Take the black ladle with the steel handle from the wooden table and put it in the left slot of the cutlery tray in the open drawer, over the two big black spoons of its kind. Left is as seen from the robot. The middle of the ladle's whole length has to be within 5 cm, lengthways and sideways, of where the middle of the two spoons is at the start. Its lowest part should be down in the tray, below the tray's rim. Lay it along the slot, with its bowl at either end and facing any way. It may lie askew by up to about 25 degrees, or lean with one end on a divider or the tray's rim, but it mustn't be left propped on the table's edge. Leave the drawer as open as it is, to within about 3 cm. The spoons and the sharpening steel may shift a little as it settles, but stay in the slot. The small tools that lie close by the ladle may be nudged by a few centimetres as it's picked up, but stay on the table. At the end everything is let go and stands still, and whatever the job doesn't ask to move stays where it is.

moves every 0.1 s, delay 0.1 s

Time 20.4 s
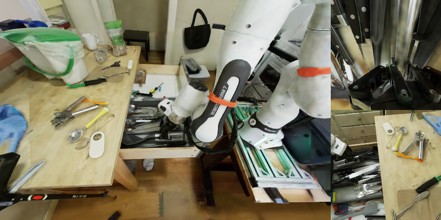C550 R500644323463593493517499401021e576495338

R500503503
R499502502
hold
hold
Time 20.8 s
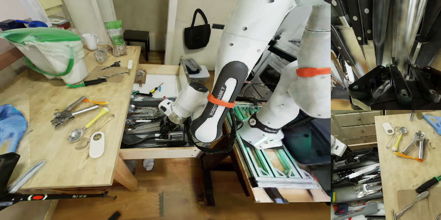C550 R500645324463593493518500402021e575495339

hold
R499500500500501500519
R499500500500501500519
R499500500500501500519
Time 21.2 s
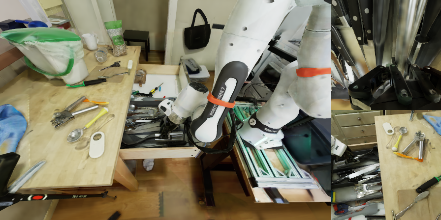C550 R500645324463593493518500402026e575495339

R499500500500500500510
hold
hold
hold
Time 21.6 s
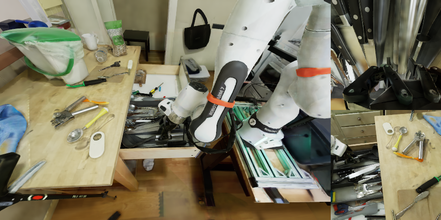C550 R500645325462592494517500401040e575495339

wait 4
R501495499
R501489499
R501473499
R502458499
R506440500500500496514
R512427500501500493514
R518418501502500490527
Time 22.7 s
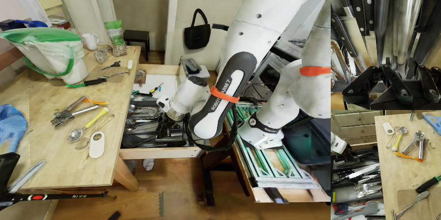C550 R498638325464593493518500402048e582490336

R523414499502501488517
R527420498501502488529
R529429503501503488520
R525448507502503490515
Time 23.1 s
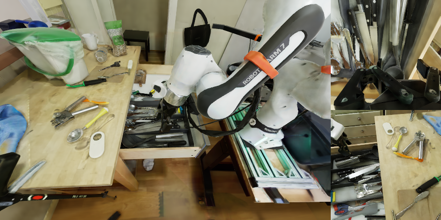C550 R500615323474596494520499402078e602479330

R519463508502503492505
R514480507502503495500
R510491507502502496500
R508498507503502497500
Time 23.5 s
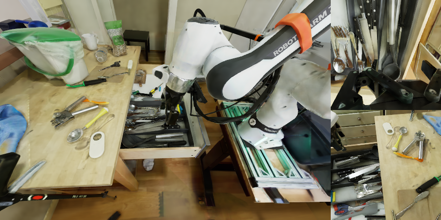C550 R504603323479598494519498402088e614476331

R507499507503502498500
R506499507502502498500
R506499506502502498500
R506498505502502498500
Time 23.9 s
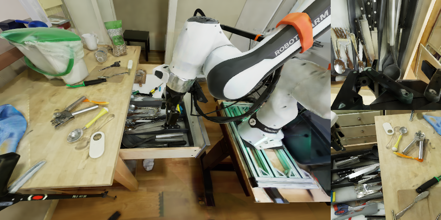C550 R504604324480598495519499402088e615476331

R504497503
R503497501
R501497500
hold
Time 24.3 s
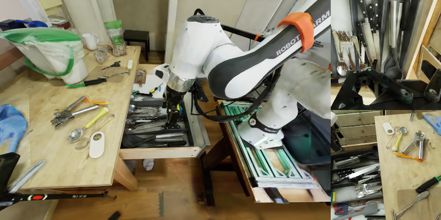C550 R505603325482598497517500401088e615476332

hold
hold
hold
hold
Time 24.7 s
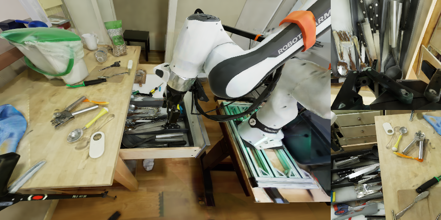C550 R505603325481598497517500401088e616476332

hold
hold
hold
hold
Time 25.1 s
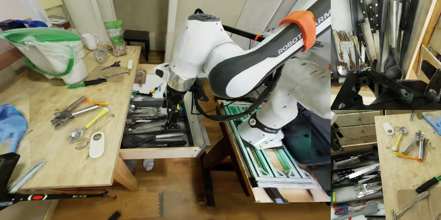C550 R505603325481598497517500401088e616476332

hold
hold
hold
hold
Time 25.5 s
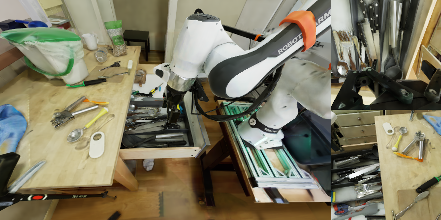C550 R505603325481598497517500401088e616476332

hold
hold
hold
hold
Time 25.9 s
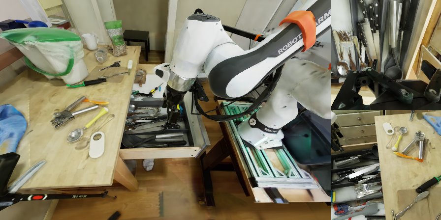C550 R505603325482598497517500401088e616476332

done
